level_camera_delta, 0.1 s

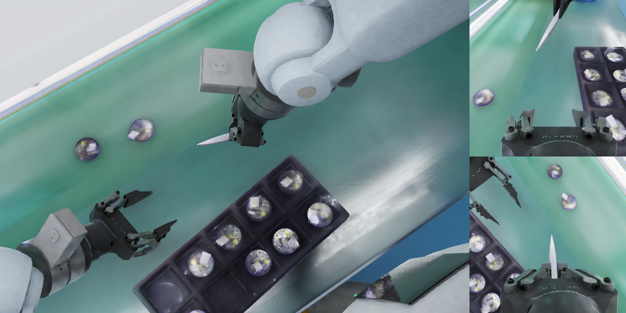R -3 811 315, -24 97 7, 2 -7 100, 9. L -119 908 227, 56 67 49, 66 0 -75, 61. Camera 967, 0 94 33, 100 0 0

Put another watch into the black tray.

R500500500500500500491 L483501526500499500501
